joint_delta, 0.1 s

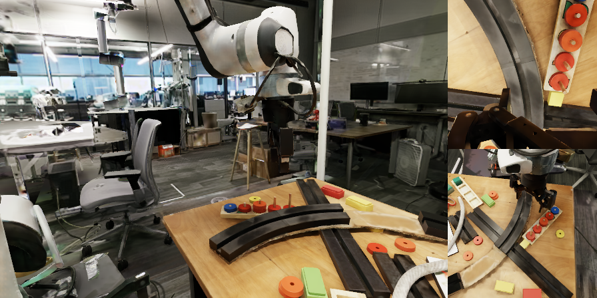R joints 9 10 -1 -126 -3 136 49, 546 76 155, -1 -3 -100, 62 78 -3, 83. Camera 83 -277 338, 62 75 -23, 77 -64 -3

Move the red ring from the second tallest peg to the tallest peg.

R529571502545523532574500
